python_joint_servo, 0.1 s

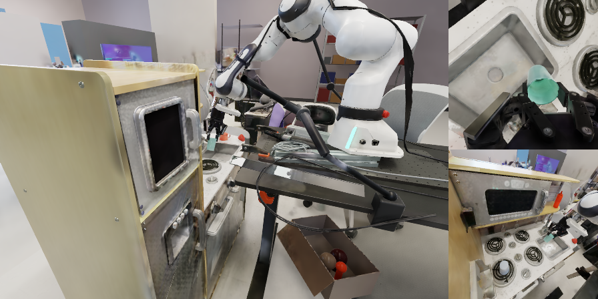R joints -47 60 31 -101 -10 150 16, 609 -116 80, 6 39 -92, 57 74 35, 49. Camera 148 819 469, 35 -85 -40, -92 -39 0
arm.servo_j([-0.822, 1.040, 0.532, -1.769, -0.171, 2.610, 0.278])
arm.gripper.move(0.049)

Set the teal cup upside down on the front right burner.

arm.servo_j([-0.897, 1.053, 0.603, -1.788, -0.040, 2.504, 0.351])
arm.gripper.move(0.008)
